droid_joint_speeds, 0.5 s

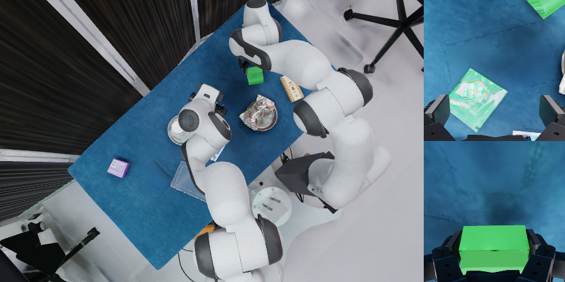R joints -1 34 -12 -105 16 112 -36, 531 -323 63, -37 23 -90, -51 -86 -1, 58. L joints -26 14 -5 -125 -37 155 25, 529 -83 170, 14 -40 -90, -93 -36 2, 85. Camera 312 105 1496, 8 -6 -99, -67 -74 0

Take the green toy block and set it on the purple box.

[0.22, -0.22, 0.09, -0.19, 0.44, 0.26, 0.97, 0.78, 0.03, 0.00, -0.03, 0.00, 0.02, 0.00, -0.02, 0.00]
